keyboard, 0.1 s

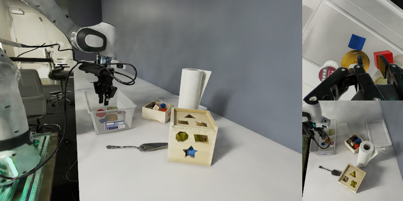R -219 250 717, -11 99 -2, -84 -8 53, 32. Camera 351, 1 31 95, 100 -4 0

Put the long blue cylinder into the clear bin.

> d10 r7 w8 x1
